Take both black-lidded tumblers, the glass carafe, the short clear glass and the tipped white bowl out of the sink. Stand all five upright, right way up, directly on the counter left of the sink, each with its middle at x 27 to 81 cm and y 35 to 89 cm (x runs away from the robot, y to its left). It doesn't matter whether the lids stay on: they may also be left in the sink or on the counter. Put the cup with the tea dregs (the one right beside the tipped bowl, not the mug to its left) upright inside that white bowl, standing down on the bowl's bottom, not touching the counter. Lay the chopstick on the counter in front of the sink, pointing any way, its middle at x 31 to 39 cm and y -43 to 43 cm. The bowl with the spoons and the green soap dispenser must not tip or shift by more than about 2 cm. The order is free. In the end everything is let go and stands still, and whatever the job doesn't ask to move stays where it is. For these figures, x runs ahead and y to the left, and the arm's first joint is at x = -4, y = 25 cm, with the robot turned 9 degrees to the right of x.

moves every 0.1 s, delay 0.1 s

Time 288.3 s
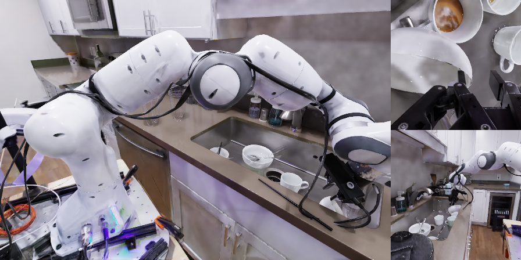C528 R618632373494594534485465593036e511523357

R511519506500500497500
R512517506500500497500
R513516506500500496500
R514514505500500496500
R513515505500500496500
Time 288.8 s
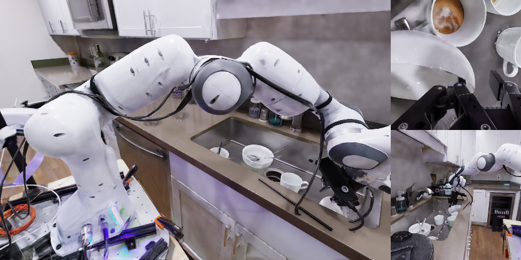C528 R618637375494594534485465593036e512525357

R513515505500500496500
R514514505500500496500
R514511504500499496500
R514509503500499496500
R514507503500499496500
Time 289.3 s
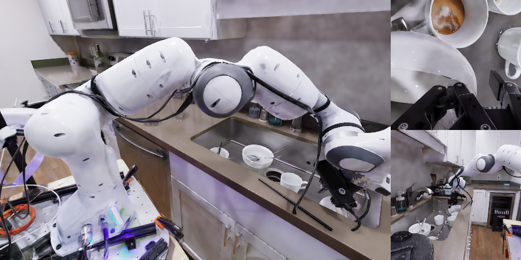C528 R618639375495594535485465593036e512527358

R513506502500499496500
R513506502500499496500
R511506502500499497500
R508505502
R505503501
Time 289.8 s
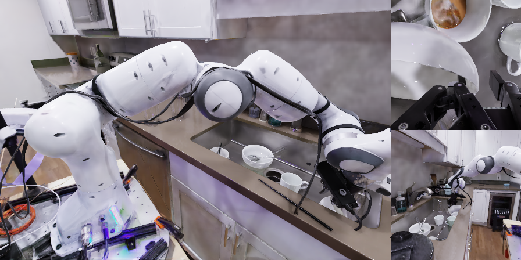C528 R620641376497594534484465593036e512530358

R503500500
hold
R499498500
R498498499
R497499499
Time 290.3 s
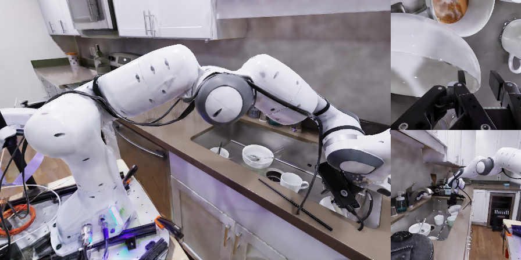C528 R621641376497594534483466592036e513531358

R497499499
R497499499
R497499499
R497499499
R497499499
R497499499
R497499499
R497499499
R498499499
R498498499
R499498499
R499498500
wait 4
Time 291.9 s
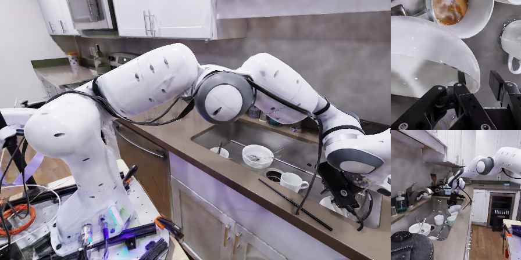C528 R621641376497594535483466592036e513531358

hold
R500500500500500500464
R500500500500500500464
R500500500500500500468
R500500500500500500478
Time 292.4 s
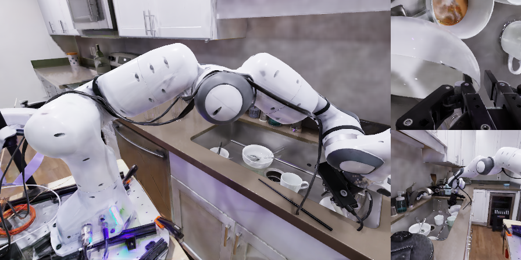C528 R621641376497594535483466592012e513531358

R500500500500500500488
R501500500499501500495
R501499501499501500495
R501499501499501500495
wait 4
R501491501
R501483501
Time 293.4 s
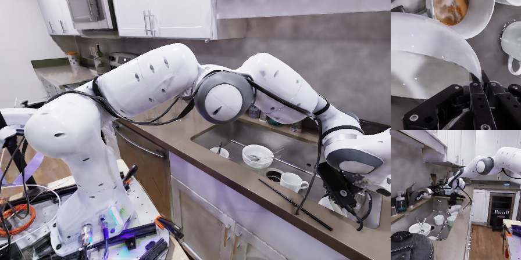C528 R621641376497594534483466592006e512529358

R501468502
R499456502
R496439504500499501495
R492427505
R479423511502493500495
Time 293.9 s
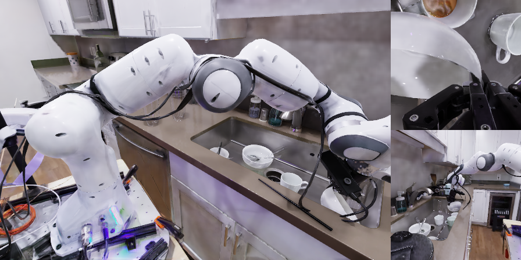C528 R623629378499594535483466592006e511523359

R466424516504487499495
R451437521506481497495
R441449525508476496495
R440461524509475496495
R443468523509476495495
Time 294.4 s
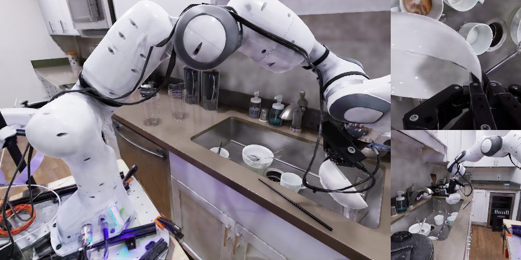C528 R614604386497592539467462587006e502503360

R448472521510478494495
R452473520510478494495
R455474520510479493495
R456475520510479493495
R456477521510479492495
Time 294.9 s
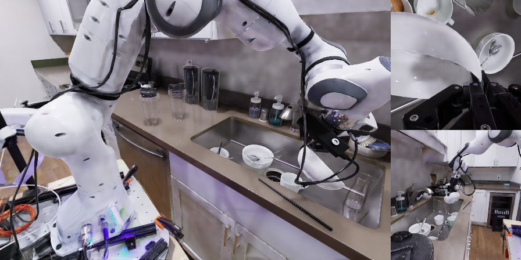C528 R594595396490588547442457569006e491488359

R456478521510479492495
R456480521510479492495
R457482521509480492495
R457484521509480492495
R458485522510480492495
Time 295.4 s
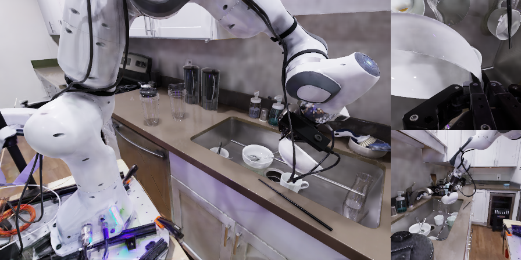C528 R577591405484584552425456548006e483480359

R459487522510480492495
R459488522510480492495
R460489521510481492495
R460489522510481492495
R461489522510481492495
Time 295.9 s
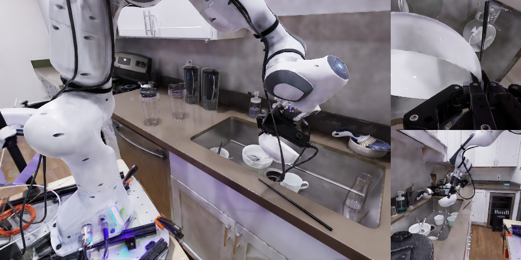C528 R562591413477581555414457527006e476475360

R461489522510481492495
R462489523510481492495
R462489523510481492495
R462489524510481492495
R462489525510480492495
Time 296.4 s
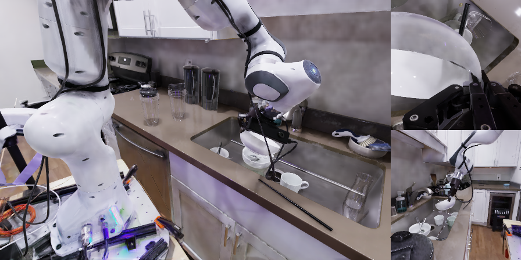C528 R544592422469577556408462501006e470471361

R462488526511480492495
R462488527511480492495
R462487527511481492495
R462487526511481492495
R462487526511481492495
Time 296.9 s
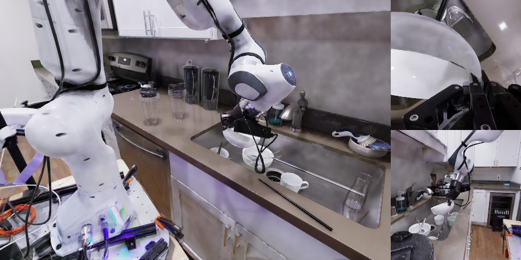C528 R527593430461574554408468477006e464469363

R463488526511481492495
R463488526511481492495
R463488526511481492495
R463489526511481492495
R463489526511481492495
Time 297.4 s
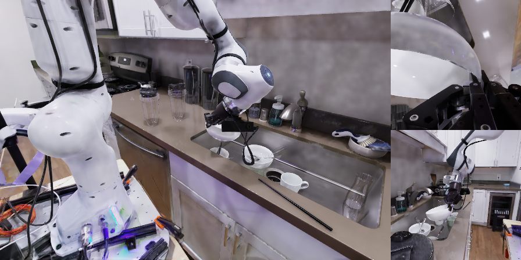C528 R512593437454572552413476457006e460467365

R463490526511481492495
R464490526511482492495
R464491526511482492495
R464492525512482492495
R465493525512482491495
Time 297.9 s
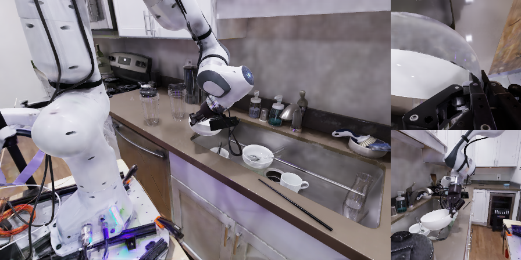C528 R493594445446570546426486435006e454466368

R465494525511483491495
R466495526511483491495
R465495527511483491495
R466498527511484491495
R469501527511485492495
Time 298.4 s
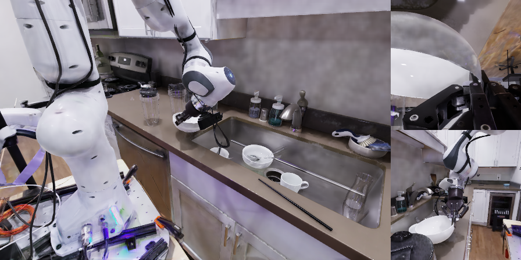C528 R475596451441570540440496420006e451465370

R481500523510489493495
R489505521508492495495
R496508520508494496495
R499511520507495497495
R499511521507496497495
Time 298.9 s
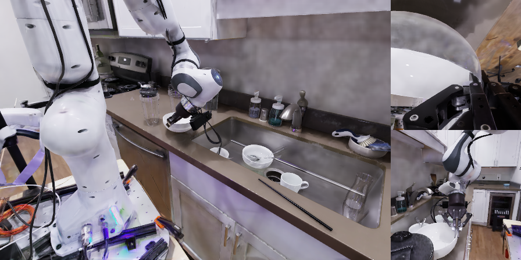C528 R467601453440571537448501414006e450465372

R502507521507497498495
R503505522507497498495
R505503521506498498495
R506503521506498498495
R505502522506498499495
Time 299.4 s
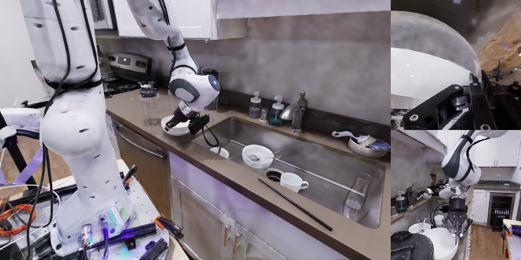C528 R465605454440572537449502414006e453467374

R505503522506498499495
R505505522506499499495
R505504522505499499495
R505503522505499499495
R506502521505499499495
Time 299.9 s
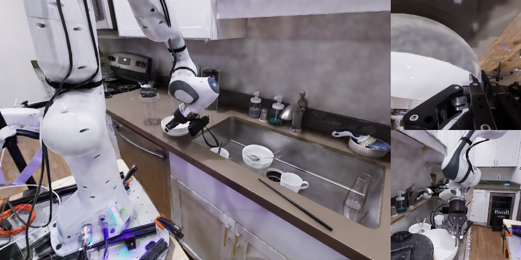C528 R465607454440571537450503414006e455467374

R506501521505499499495
R506501521505499499495
R506501521505498499495
R506500519504499499495
R506500515503499500495
R505500511
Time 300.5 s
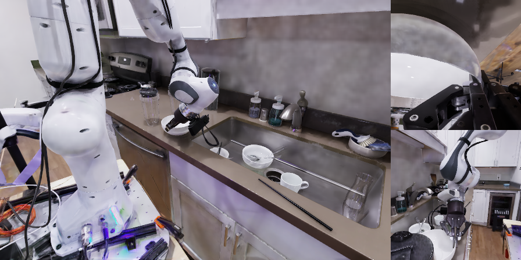C528 R465607457441571538450505413006e456468375

R505500510
R505500509
R505500509
R502501504501500500527
R499501497500500500527
R498501495499500500525
